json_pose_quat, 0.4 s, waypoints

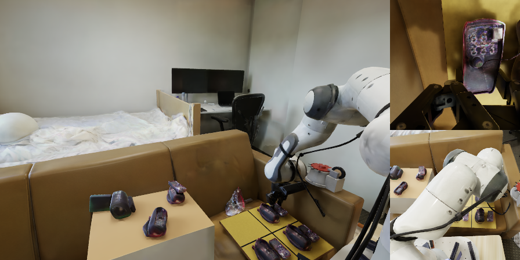R 502 -375 90, 0 0 -100, 19 98 0, 43. Camera 1 467 776, 81 -52 -28, -54 -84 0
{"arm": {"position": [0.502, -0.375, 0.090], "rotation": [0.002, 0.094, 0.996, 0.000], "gripper": 0.043}}

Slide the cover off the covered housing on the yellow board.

{"arm": {"position": [0.504, -0.376, 0.085], "rotation": [0.008, 0.092, 0.996, -0.001], "gripper": 0.002}}
